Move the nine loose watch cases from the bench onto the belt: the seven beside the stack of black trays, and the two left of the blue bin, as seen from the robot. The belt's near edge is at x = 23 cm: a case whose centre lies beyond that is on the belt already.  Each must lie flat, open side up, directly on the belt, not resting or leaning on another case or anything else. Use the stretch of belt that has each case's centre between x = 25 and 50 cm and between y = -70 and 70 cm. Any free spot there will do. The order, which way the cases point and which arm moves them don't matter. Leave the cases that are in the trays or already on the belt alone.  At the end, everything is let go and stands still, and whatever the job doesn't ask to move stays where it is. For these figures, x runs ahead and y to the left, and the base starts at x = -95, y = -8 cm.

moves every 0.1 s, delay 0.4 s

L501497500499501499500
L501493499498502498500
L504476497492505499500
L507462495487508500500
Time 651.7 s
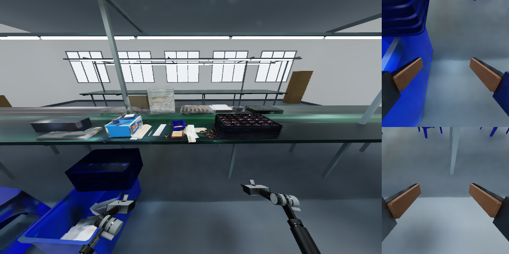C525 R616695398496565576600502503074e625662257 L388711379499567575600502499075e382665239 E500524

L507446496484511502500
L506438494481512503500
L504433496481513504500
L502432496482514505500
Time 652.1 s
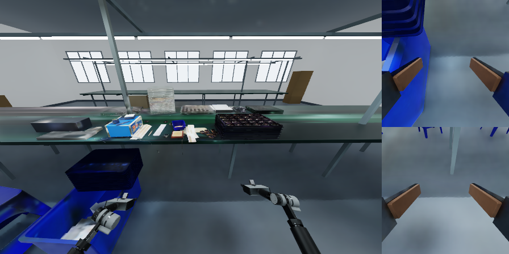C525 R616695398496565576600502503074e625662257 L389704377504574567600499494075e375663245 E500524

L497432498489513504500
L492432497492513503500
L475435496496512502500
L461435497500512501500e475467526
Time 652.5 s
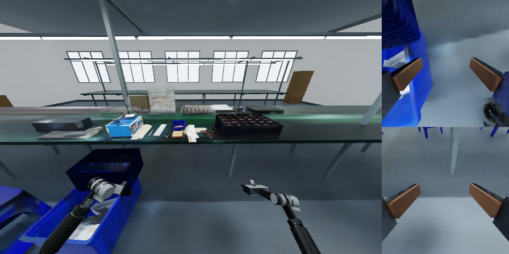C525 R616695398496565576600502503074e625662257 L392679373511591540597499476075e363653272 E500524

L447445495501510500500e469469515
L440455497501508500500
L444472498500505501500
L454487500
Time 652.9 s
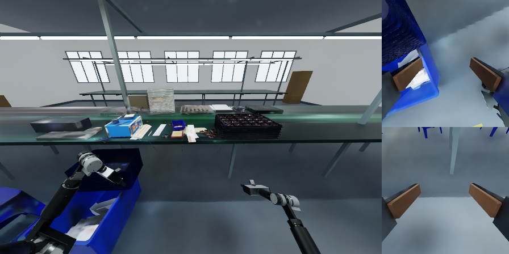C525 R616695398496565576600502503074e625662257 L387654370513595528591499459075e356640292 E500524

L471496500
L486499500
L495500500
hold
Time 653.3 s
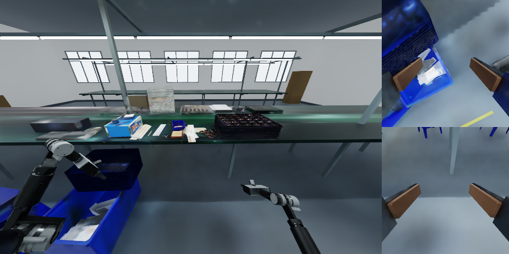C525 R616695398496565576600502503074e625662257 L361635369516595526585500447075e341627295 E500524

hold
hold
L498500499e497499498
L494500498500501500500e491497494
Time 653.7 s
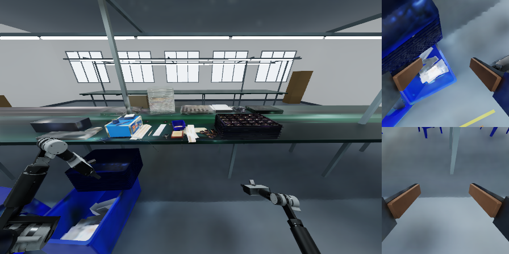C525 R616695398496565576600502503074e625662257 L356634369516595526585500447075e337625293 E500524

L488500496e484493490
L483499494500502500500e476489485
L478498492e469484480
L474497489499502501500e464478476
L472494486e461472472
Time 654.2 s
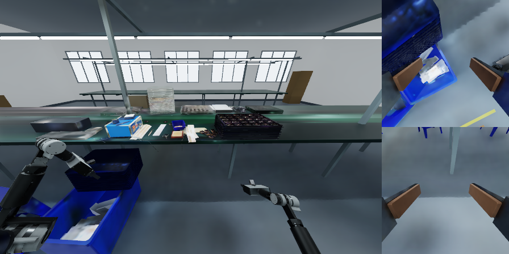C525 R616695398496565576600502503074e625662257 L354634368516595526585500447075e334623292 E500524

L472491483499502500500e460466469
L472488481e459458466
L472484480498501500500e460449464
L474480478497501499500e464442464
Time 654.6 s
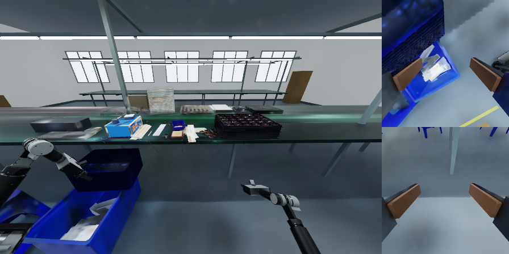C525 R616695398496565576600502503074e625662257 L345632364517595525583500444075e321615283 E500524

L477475478498499499500e469435464
L480471479498498499500e476429465
L485469481498498499500e484425468
L490465484498497499500e492420471
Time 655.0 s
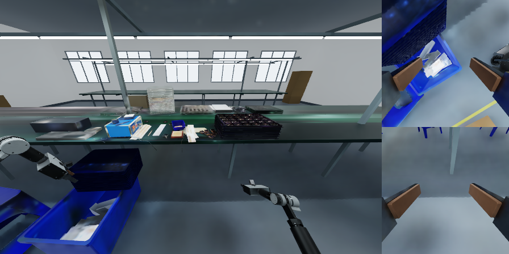C525 R616695398496565576600502503074e625662257 L335627358519595524581498442075e306599270 E500524

L495462487499495499500e501419476
L499458492500494499500e509416478
L503457497501494499500e518420484
L508463501500494500500e526421491
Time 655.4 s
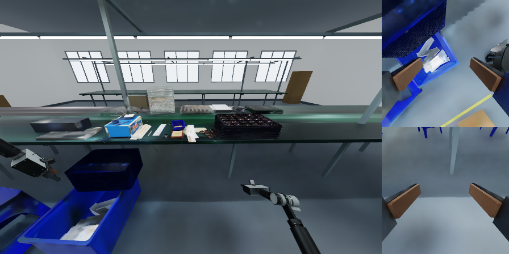C525 R615695398496565576600502503074e625662258 L327613348522595522583494444075e295565254 E500524

L511461506501493500500e532425495
L515463510502493501500e538431499
L517466513503493501500e541437501
L517471515504493501500e543446504
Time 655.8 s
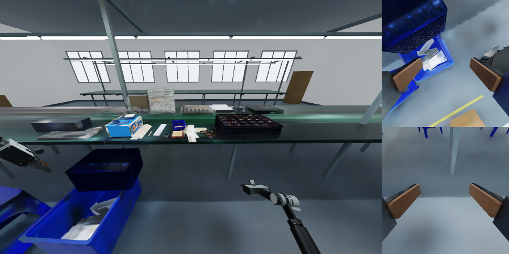C525 R615695398496565576600502503074e625662257 L329595346523594524587492451075e300530246 E500524

L517473517504494502500e544452507
L517477517503495503500e542460509
L516482516503495502500e538468509
L515485515503496502500e534474508
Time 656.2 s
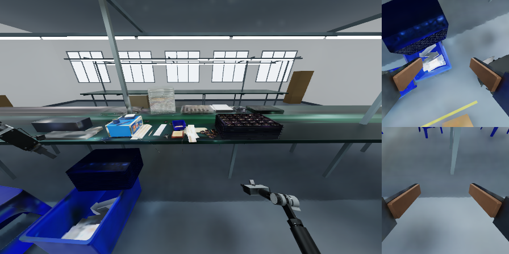C525 R616695398496565576600502503074e625662257 L336579351520593531592493461075e316501245 E500524

L511489512503497502500e527482506
L508492509502498501500e520487504
L505496505e512493503
L501499501e504498501
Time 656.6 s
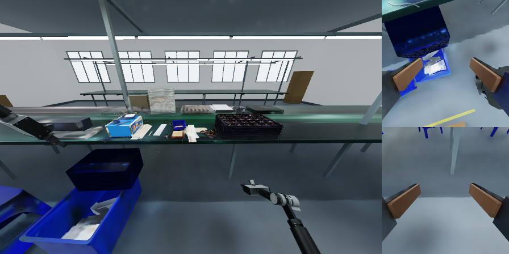C525 R616695398496565576600502503074e625662257 L344570359515591538595498468075e333485249 E500525

hold
hold
hold
hold
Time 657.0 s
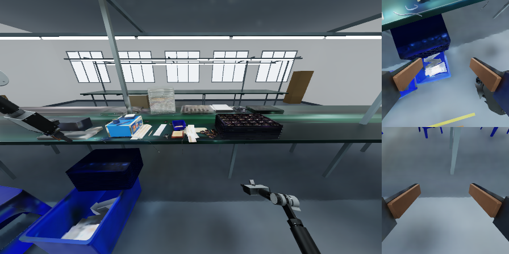C525 R616695398496565576600502503074e625662257 L347567362513591540595499470075e341479251 E500525

B505498495
B509496491
B514494487
B517492484
B518491483
B518490483
B518490483
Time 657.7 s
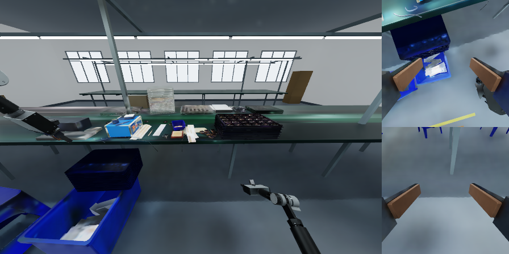C525 R616695398497565576600502502074e625662258 L347567363513591540595500470075e341479252 E500525

B518490483
B518490482
B518491482
B518491482
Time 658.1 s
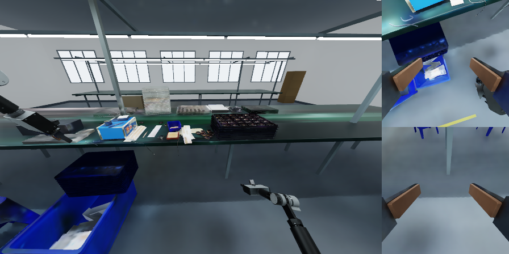C524 R615694404495565576600502504074e625661264 L346566365512591540596500471075e342478254 E500525

B518491482
B518491483
B518490483
B519490483
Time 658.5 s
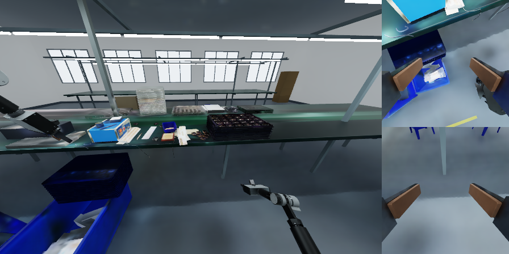C524 R612699394497565576600502502074e620666254 L343570362513591540595500469075e336483250 E500525

B519490482
B519491482
B518491482
B518491482
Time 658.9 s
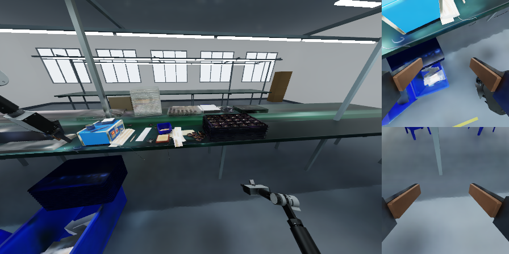C525 R614698398497565576600502501074e621665258 L345569366513591540595500469075e337482255 E500525

B518491482
B518490483
B518490483
B518490483
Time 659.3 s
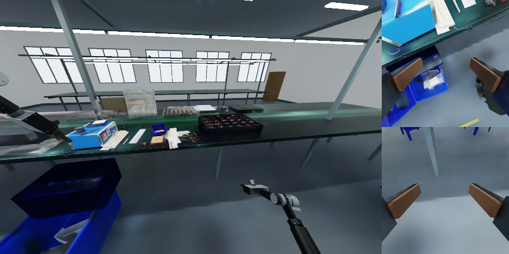C524 R613699401496565576600502503074e622666260 L344570365513591540595500470075e338483254 E500525

B519491482
B519491482
B519491482
B518491482
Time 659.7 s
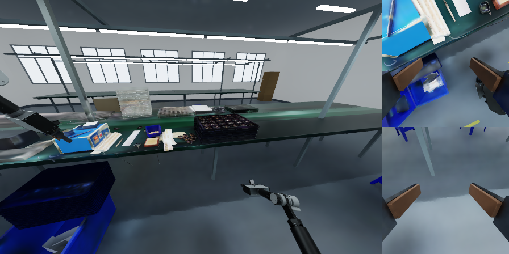C524 R611700400497565576600502502074e619668260 L342572366513591540595500470075e336485254 E500525

B518491482
B518491483
B518491482
B519491482
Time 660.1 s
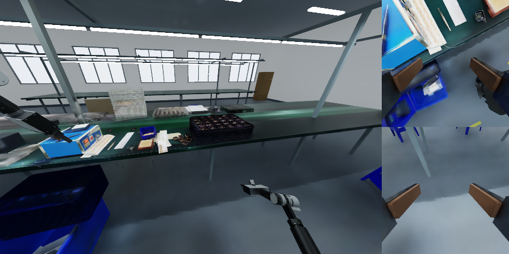C525 R613697401496565576600502503074e622664261 L344568365513591540596500470075e338481253 E500525

B519490482
B519490483
B518490482
B518491483
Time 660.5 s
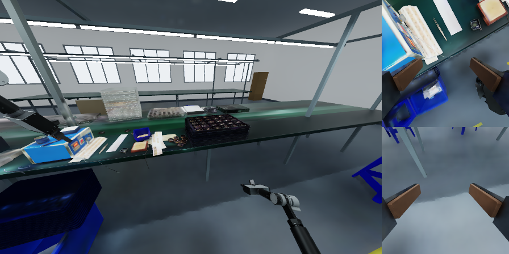C525 R612700400496565576600502503074e620667260 L343571365513591540595500470075e337484253 E500525

B518491482
B518491482
B519491482
B519491482
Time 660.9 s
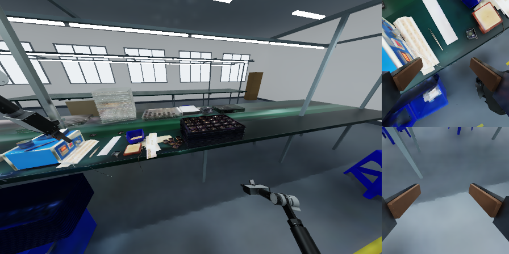C525 R612700399497565576600502502074e620667259 L343571366513591540595500469075e337484254 E500525

B519491482
B519491483
B518491483
B518491483
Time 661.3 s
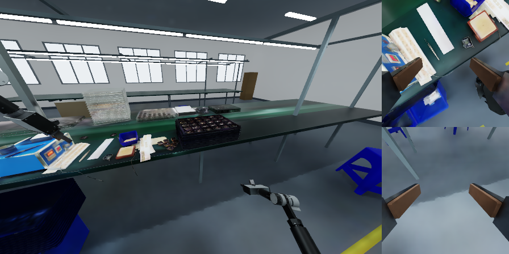C525 R614701400497565576600502502074e622668259 L345573365513591540595500470075e338485254 E500524

B518491482
B518491482
B519491482
B519491482
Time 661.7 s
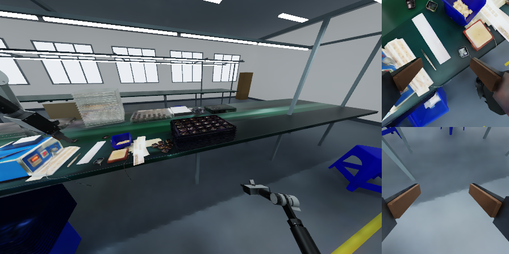C524 R611696393498565576600502501074e617663253 L341567363514591540595500468075e333480252 E500524

B519491482
B514493487
B510495492
B505497495
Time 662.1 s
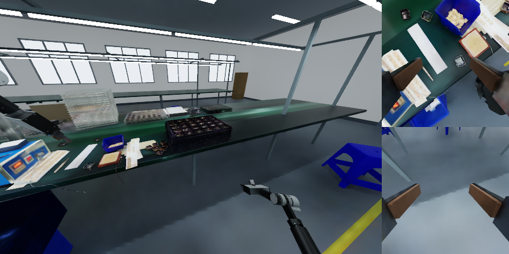C525 R610700400497565576600502502074e618668259 L341572366513591540595500470075e335484254 E500524

hold
hold
hold
hold
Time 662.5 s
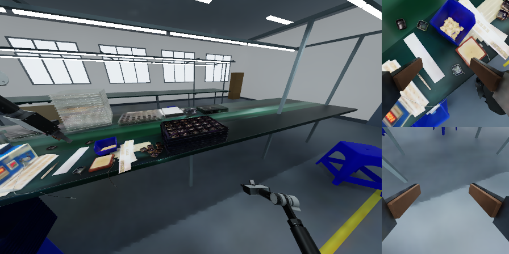C524 R611701400497565576600502502074e619668260 L342572366513591540595500470075e335485255 E500524

hold
E700542
E700542
E656517
E585502
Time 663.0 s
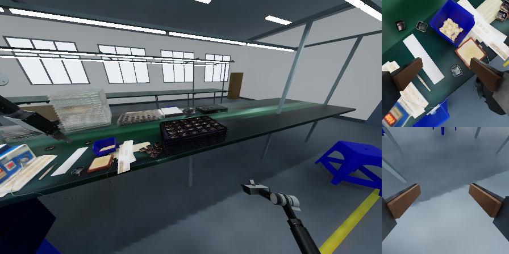C526 R613703398497565576600502502074e621670258 L344574364513591540595500469075e337487253 E504526

E524501
hold
hold
L501500499501502500500
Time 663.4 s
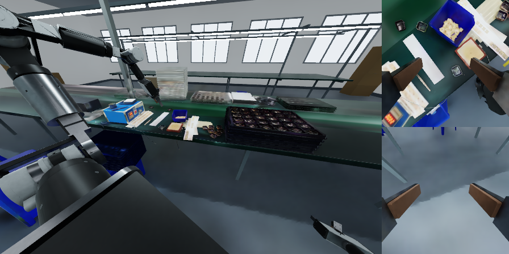C533 R688698303541565564583502444074e614666184 L448570430534591525560500420075e379482343 E535533

L501500498501504500500
L501502493500514500484
L501503488500525500484e467531525
L502509484500533500490e464543534
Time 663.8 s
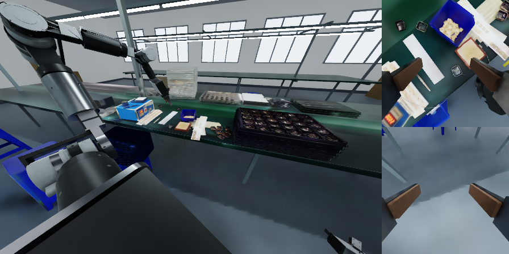C533 R693698288546565561578502438074e609666175 L464570434536591522553500415075e387483353 E540533

L502516482500539499494
L502523482500540499500
L502528482500539499500
L502530484499532500500
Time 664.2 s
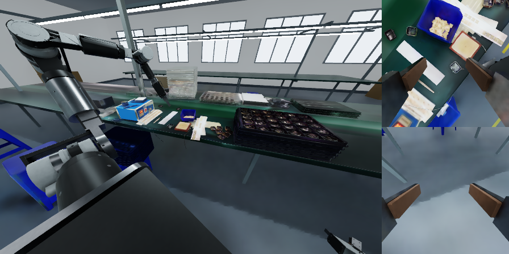C533 R693698288546565561578502438074e609666175 L464570431539591515534500406061e380489358 E540533

L501530488499525500500
L501530493500515500500
L501530497500506500500
L499525499
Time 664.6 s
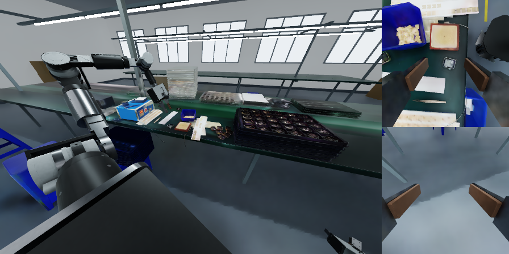C533 R693698288546565561578502438074e609665175 L465579423541591490474501404057e373507373 E540533

L499521500
L500513499
L500506499
L500502500
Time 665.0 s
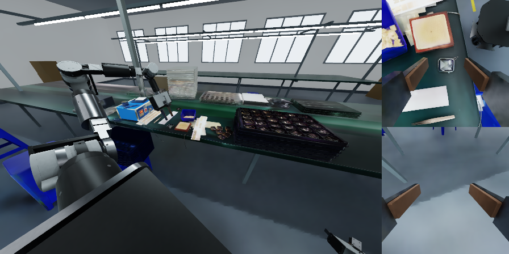C533 R693698288546565561578502438074e609665175 L465593419537591480451500413056e375514380 E540533

hold
hold
hold
L501505500
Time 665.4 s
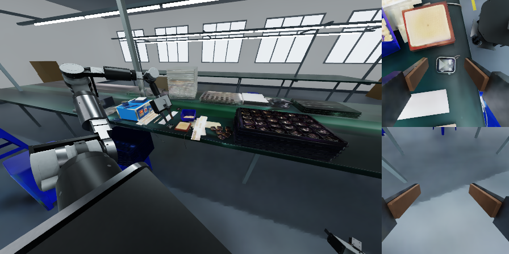C533 R693698288546565561578502438074e609665175 L465598419537591479451500413056e374516382 E540533

L501509500
L500516500500501500500
L500523500
L500518500
L499511500
L500508500
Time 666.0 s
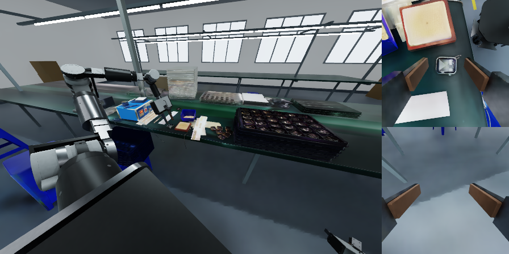C533 R693698288546565561578502438074e609665175 L465601419537591479450500413056e375517382 E540533

L500507500
L500505500
L500502500
L500501500500501500477
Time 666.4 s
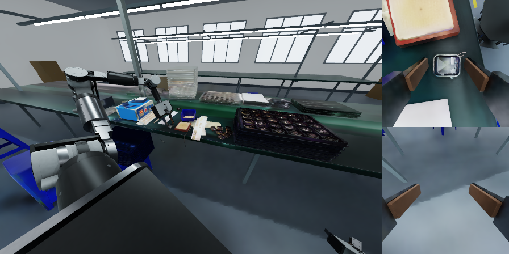C533 R693698288546565561578502438074e609665175 L465607419537591479450500413056e375520384 E540533

L500501500500501500477
L500501500500500500489
L500501500500500500489
L500500500500500500489
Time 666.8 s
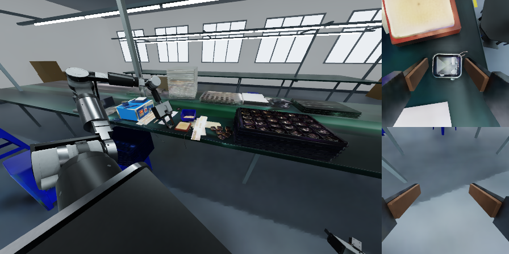C533 R693698288546565561578502438074e609665175 L465609419537591479450500414051e375520384 E540533

hold
L500496500
L500491500
L500484502
L500479504500498500490
L499487521500489500490
L497495537500482500490
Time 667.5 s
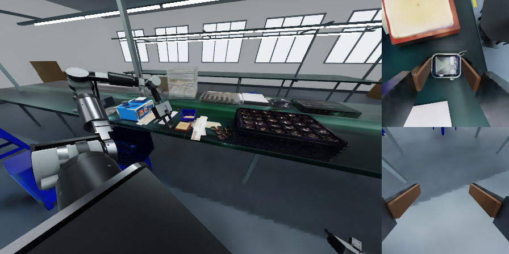C533 R693698288546565561578502438074e609665175 L465608419536591479449500414044e375520384 E540533

L494499552500474500490
L494500564500468500490
L493500568500467500490
L492501567500466500490
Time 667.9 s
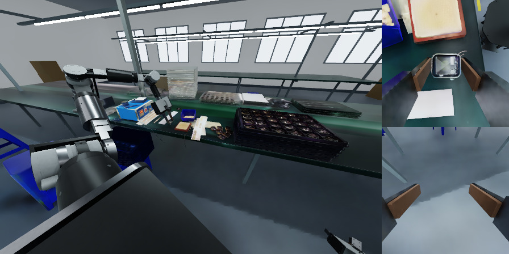C533 R693698288546565561578502438074e609665175 L465602424538591482456500410044e375518383 E540533

L492501568500466500490
L493501568500467501490
L493502567500467501490
L493502568500466500490
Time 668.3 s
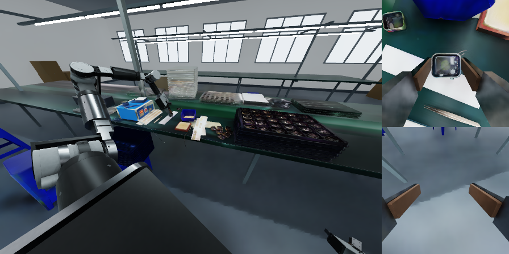C533 R693698288546565561578502438074e609665175 L462601454543590503507500400044e384515385 E540533

L493502564500468500490e544524521
L493502563500469501490e548537524
L495509544499478501490
L498513527500487500490
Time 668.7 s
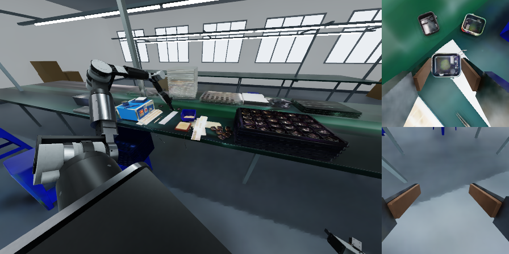C533 R693698288546565561578502438074e609665175 L459601484535590524557500418044e401515391 E540533

L499516514500493500490
L500519503
L500512500e490508503
L500506500e489507502
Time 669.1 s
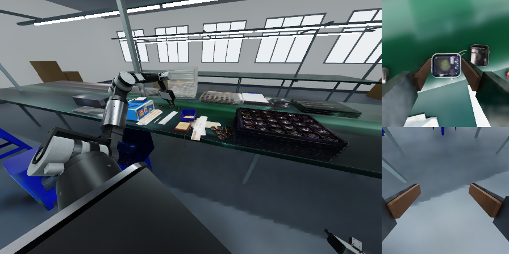C533 R693698288546565561578502438074e609665175 L457602506524591535583500444044e418526399 E540533

L500504500500500500514
L500502500500500500512
hold
hold
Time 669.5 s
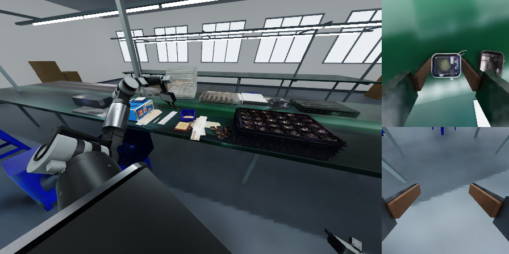C533 R693698288546565561578502438074e609665175 L456607509521591536586500449044e420532401 E540533

hold
hold
L500497500
L500494500
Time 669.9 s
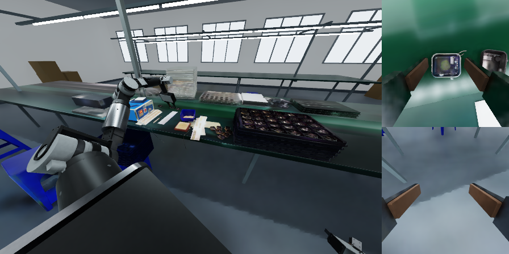C533 R693698288546565561578502438074e609665175 L457609509521591536586500449057e419533401 E540533

L500482499
L500470498
L501460485501503500511
L501454471501505500511
L500457454500507499511
L500464442500509499508
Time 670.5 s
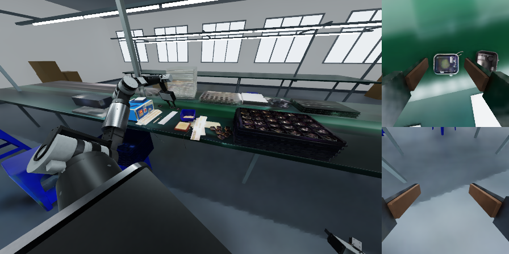C533 R693698288546565561578502438074e609665175 L456605509521591536586500450057e420532401 E540533

L500477438501509499500
L500489435501510500500
L500494443500509500500
L500496454500507499500
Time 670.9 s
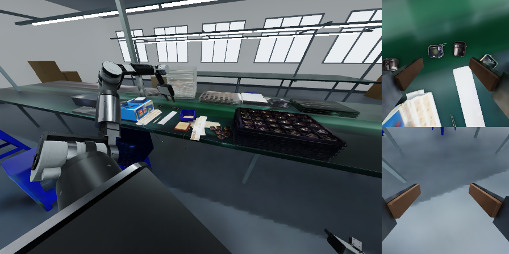C533 R693698288546565561578502438074e609665175 L457587493524591534581500442073e406514391 E540533

L499498471500504499500
L499498487500502500500
L500499495
L500500499
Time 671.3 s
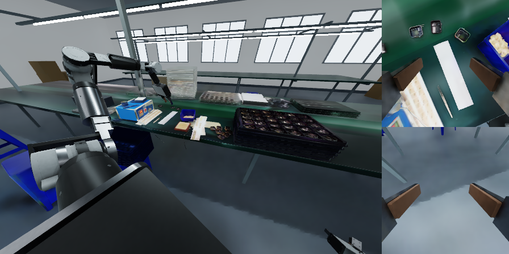C533 R693698288546565561578502438074e609665175 L456582467529591531572500431074e387503378 E540533

hold
hold
B503503496
B506508492
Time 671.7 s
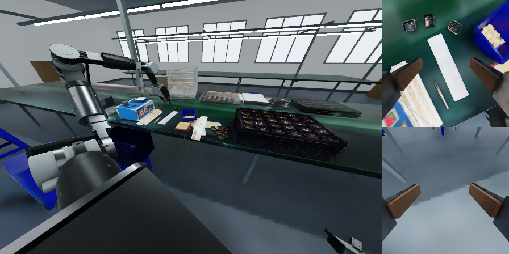C533 R693698288546565561578502438074e609665175 L456582462530591530570500429074e383501374 E540533

B508512488
B510515486
B510517485
B510517484
B510517484
B510517484
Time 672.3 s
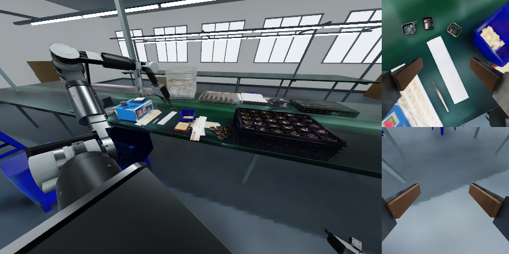C533 R691696289547565560578502437074e606663177 L455579465530591530570500428074e381499378 E540533

B510517484
B510517484
B510518483
B510518483
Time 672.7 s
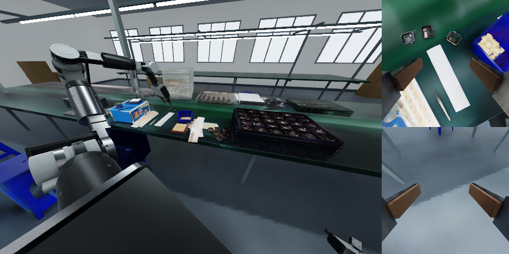C533 R689696289546565561578502438074e605663176 L452580462530591530570500429074e378499374 E540533

B510518483
B510518484
B510517484
B510517484
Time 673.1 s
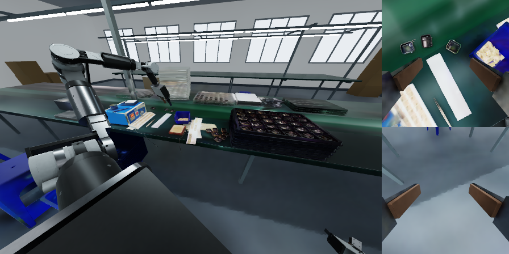C533 R688700289547565560578502437074e604667177 L453584464530591530570500428074e379503377 E540533

B510517484
B510517483
B508513488
B505509492
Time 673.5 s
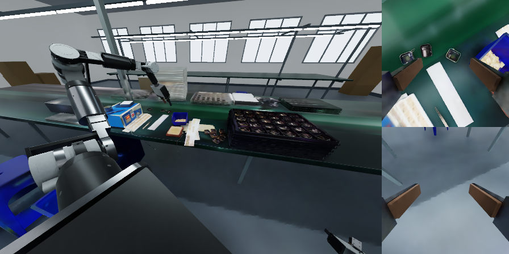C534 R690699288546565561578502438074e606666175 L453583461530591530570500429074e379502374 E540533

B503506495
hold
hold
hold
